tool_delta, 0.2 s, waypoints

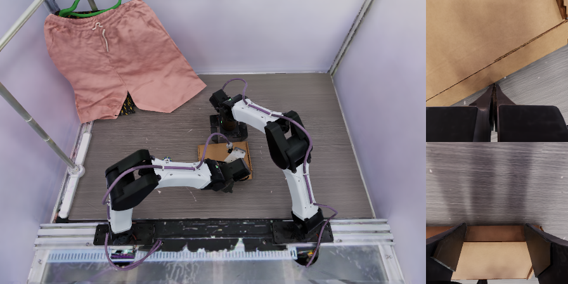R 51 920 535, -1 97 23, 100 -1 8, 85. L 35 927 350, 20 86 46, 91 2 -43, 0. Camera 944, -1 87 50, 100 1 0

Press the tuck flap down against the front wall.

R500500500500500500501 L501500498500500499500
